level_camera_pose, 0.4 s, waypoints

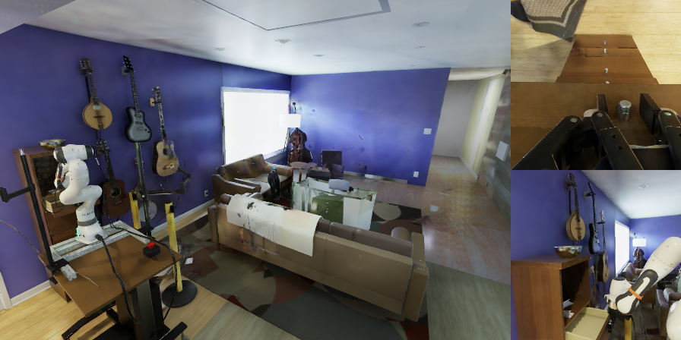R -1532 864 1934, -13 98 14, -53 5 -84, 36. Camera 1016, 0 28 96, 100 0 0
R117716734487598514447505416036

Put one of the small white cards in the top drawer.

R123682722480597512447500415036
